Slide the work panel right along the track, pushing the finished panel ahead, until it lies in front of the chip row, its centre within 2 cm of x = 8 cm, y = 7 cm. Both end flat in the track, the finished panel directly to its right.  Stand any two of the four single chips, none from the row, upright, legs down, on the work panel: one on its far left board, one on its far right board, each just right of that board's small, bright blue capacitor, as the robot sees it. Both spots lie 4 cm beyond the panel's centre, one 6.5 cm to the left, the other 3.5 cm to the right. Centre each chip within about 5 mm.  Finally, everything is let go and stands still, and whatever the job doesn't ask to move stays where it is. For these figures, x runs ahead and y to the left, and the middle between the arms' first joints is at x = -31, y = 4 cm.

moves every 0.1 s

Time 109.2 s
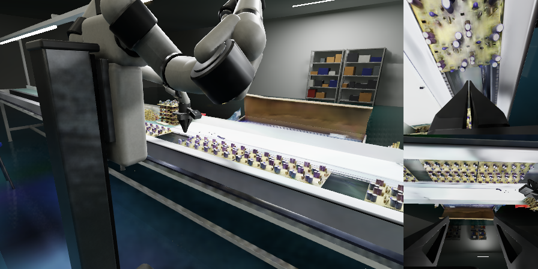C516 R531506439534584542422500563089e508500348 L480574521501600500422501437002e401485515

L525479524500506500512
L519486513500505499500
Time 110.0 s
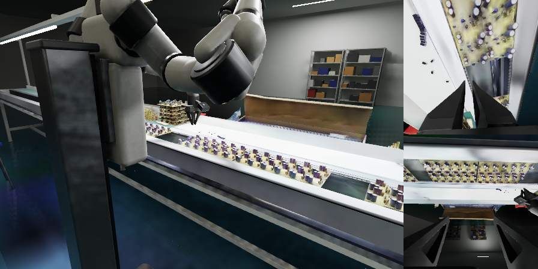C516 R531506439534584542422500563089e508500348 L490566529501600500417500444013e407483516

L504496505
L504496504
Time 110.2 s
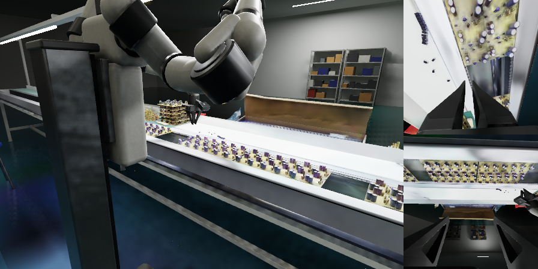C516 R531506439534584542422500563089e508500348 L490566531501600500417500444013e408483516

L505495503
L504496503500501500500
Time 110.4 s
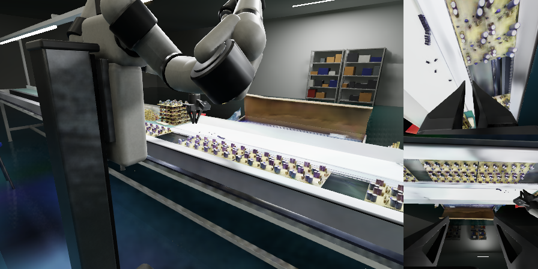C516 R531506439534584542422500563089e508500348 L491565531501600499417500444013e408483516

L502498503
L501499502
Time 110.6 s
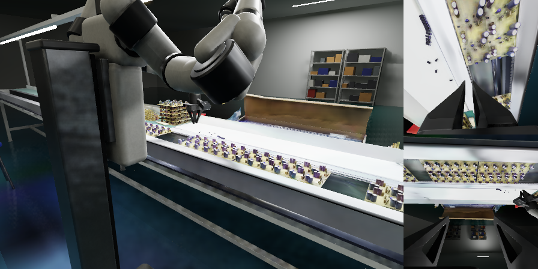C516 R531506439534584542422500563089e508500348 L492565531500600499417500444013e409483516

hold
L501498501
hold
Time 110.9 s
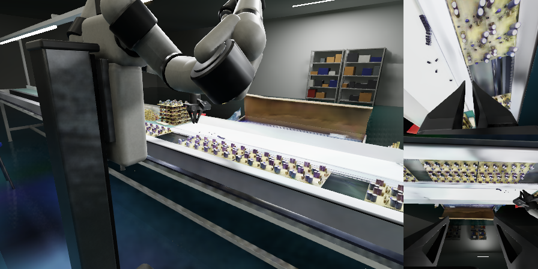C516 R531506439534584542422500563089e508500348 L492565531500600499417500444013e409482516

hold
hold
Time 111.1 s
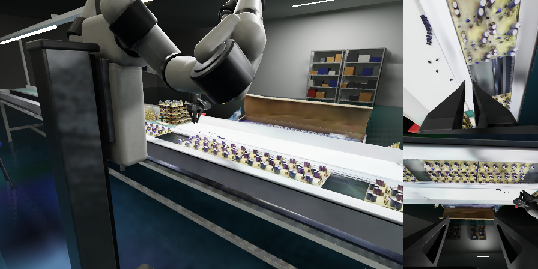C516 R531506439534584542422500563089e508500348 L492564531501600500417500444013e409482516

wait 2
L506502504501502500500
L512505509501504500500
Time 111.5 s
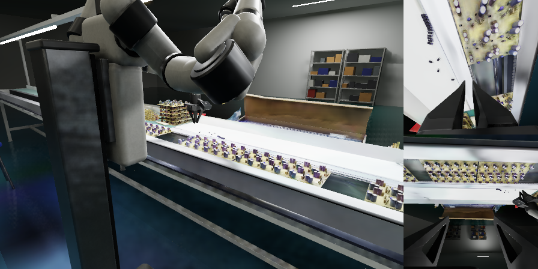C516 R531506439534584542422500563089e508500348 L493565533500600501416501446013e411483516

L521509514501508500500
L526512517501512501500
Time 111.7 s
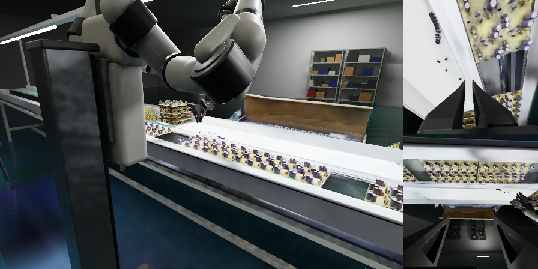C516 R531506439534584542422500563089e508500348 L498566538501600502412502452013e415484515

L522512512501511501500
L519513507500509501500
